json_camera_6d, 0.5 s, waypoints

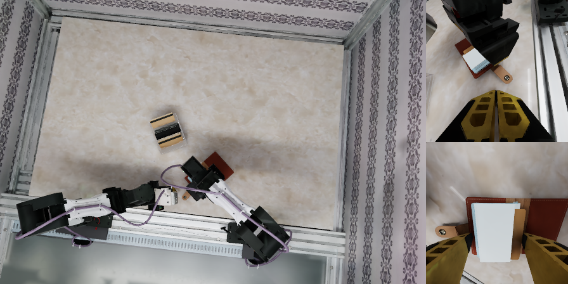R -31 142 1428, -10 6 99, 74 -67 11, 75. L -139 179 1407, 75 -3 66, 7 100 -4, 0. Camera 1451, 0 -18 -98
{"right": {"position": [-0.031, 0.142, 1.428], "rotation": [-0.668, -0.744, -0.027, 0.737, -0.666, 0.112], "gripper": 0.075}, "left": {"position": [-0.139, 0.179, 1.407], "rotation": [0.653, -0.075, -0.753, 0.070, 0.997, -0.038], "gripper": 0.000}}

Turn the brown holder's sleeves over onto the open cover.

{"right": {"position": [-0.029, 0.144, 1.429], "rotation": [-0.670, -0.742, -0.017, 0.737, -0.668, 0.105], "gripper": 0.064}, "left": {"position": [-0.139, 0.179, 1.407], "rotation": [0.652, -0.076, -0.754, 0.071, 0.997, -0.039], "gripper": 0.000}}
